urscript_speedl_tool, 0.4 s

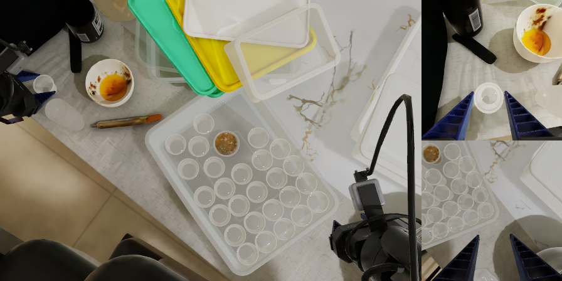R 251 814 -6, -9 93 36, 97 -1 25, 50. L -359 924 280, 45 79 42, 69 0 -73, 51. Camera 965, 0 99 17, 100 0 0

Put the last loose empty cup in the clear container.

speedl(in_tool([0.000, 0.000, 0.000, 0.00, 0.00, 0.00]), a=5) # right
rq_move(134) # right
speedl(in_tool([-0.006, 0.000, 0.009, 0.00, 0.00, 0.00]), a=5) # left
rq_move(152) # left
